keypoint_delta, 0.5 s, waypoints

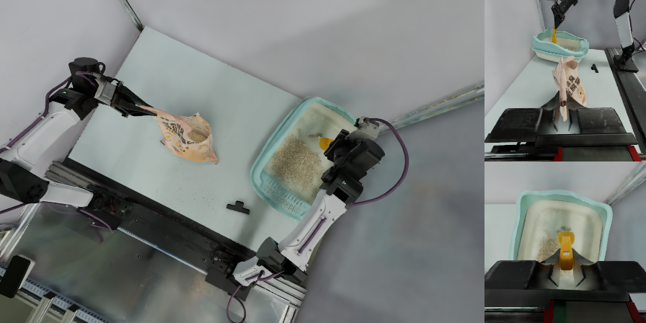R 325 686 136, 32 66 68, 90 0 -43, 21. L -291 654 242, 97 5 -26, -26 0 -97, 10. Camera 907, 1 99 11, 100 -1 0

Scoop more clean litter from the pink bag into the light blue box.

R500502500519499492481499511 L500498501502501510497499490
